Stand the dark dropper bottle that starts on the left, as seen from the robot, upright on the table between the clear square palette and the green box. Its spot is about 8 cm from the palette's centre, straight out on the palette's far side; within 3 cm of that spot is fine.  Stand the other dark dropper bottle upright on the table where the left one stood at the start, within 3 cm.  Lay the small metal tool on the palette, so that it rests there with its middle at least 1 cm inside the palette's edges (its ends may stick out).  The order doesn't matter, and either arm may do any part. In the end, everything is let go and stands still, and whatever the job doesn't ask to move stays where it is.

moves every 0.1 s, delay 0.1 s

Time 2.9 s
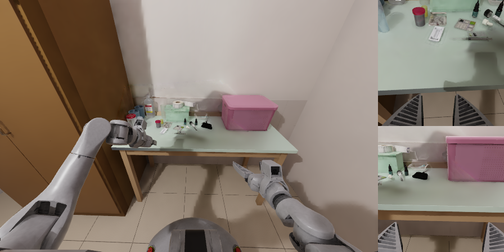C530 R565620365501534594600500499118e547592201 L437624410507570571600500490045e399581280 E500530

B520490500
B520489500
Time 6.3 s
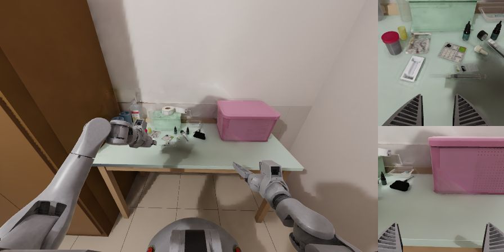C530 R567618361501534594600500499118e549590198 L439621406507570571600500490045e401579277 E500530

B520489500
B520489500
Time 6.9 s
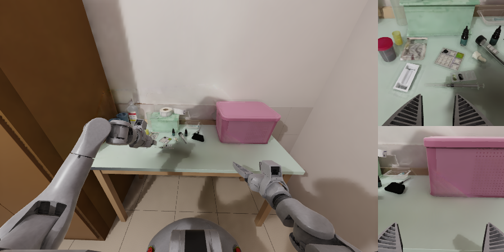C530 R571619364501534594600500499118e554592201 L442623409507570571600500490045e405580279 E500530

B520490500
B520489500
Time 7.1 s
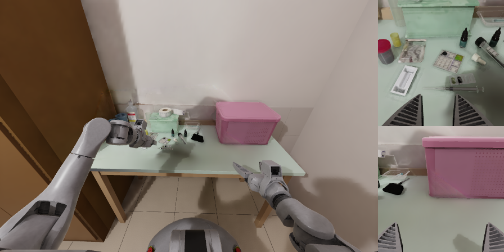C531 R575621366500534594600500500118e560594202 L446625409506570571600500492045e411583279 E500530

B520489500
B520489500
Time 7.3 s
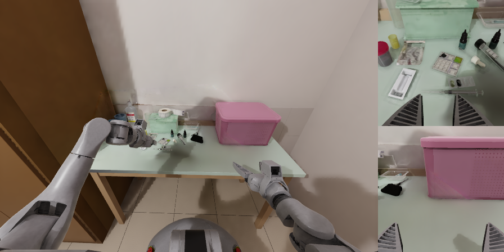C531 R570623366500534594600500500118e554595202 L442627409506570571600500491045e405584279 E500530

B521489500
B521489500
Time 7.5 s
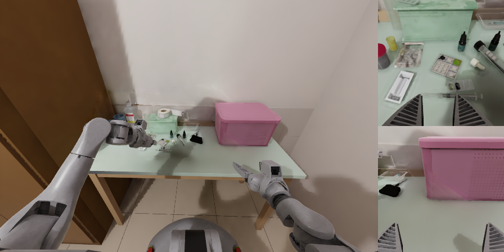C530 R571619366501534594600500499118e553592203 L442623411507570571600500490045e405580281 E500530

B521490500
B520490500
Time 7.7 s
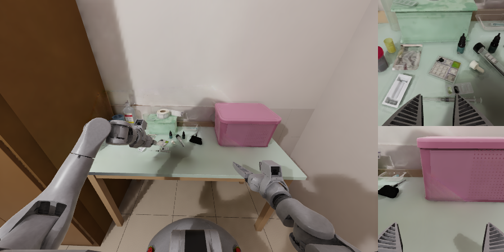C531 R570622364501534594600500499118e552595200 L442626409507570571599500490045e404584279 E500530

B520490500
B520489500
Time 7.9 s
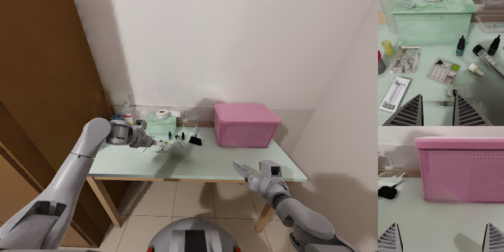C530 R570620366500534594600500500118e554593202 L442624410507570571600500491045e405582281 E500530

B520489500
B520489500
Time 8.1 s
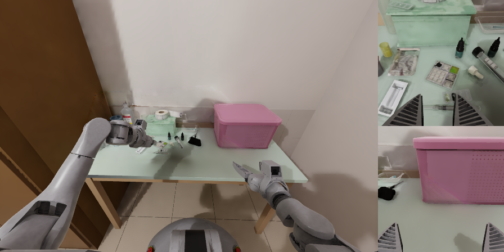C530 R570620366500534594600500500118e554593203 L442624410507570571600500491045e405582281 E500530

B520489500
B520489500
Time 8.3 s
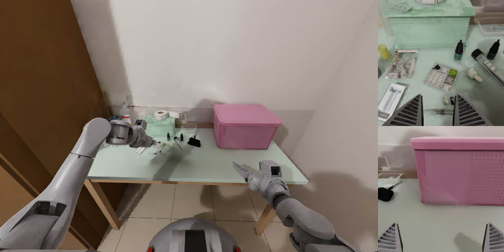C530 R571622369500534594600500500118e556595205 L442626411506570571600500492045e407584281 E500530

B520489500
B520490500
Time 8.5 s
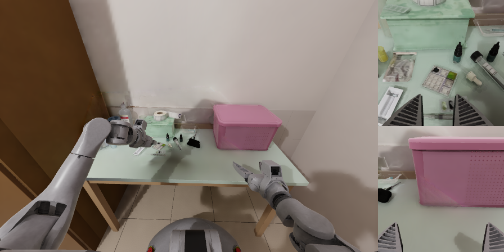C530 R571624366500534594600500500118e555596202 L443628410507570571600500491045e406585280 E500530

B520490500
B520490500
